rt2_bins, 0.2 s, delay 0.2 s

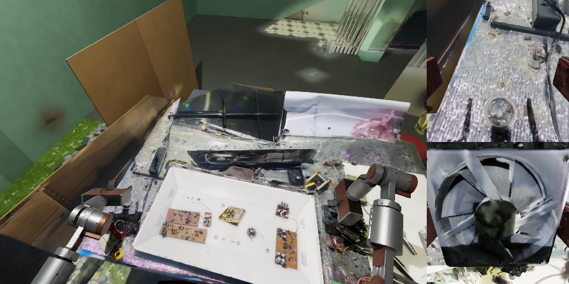R 432 -517 95, 0 0 -100, 96 -29 0, 81. L 556 412 114, 74 0 -68, -1 -100 -1, 84. Base. Camera 62 -2 922, 70 -1 -72, -1 -100 0

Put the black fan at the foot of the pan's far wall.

0 144 171 127 131 127 130 133 128 128 128 128 128 128 0 128 128 128
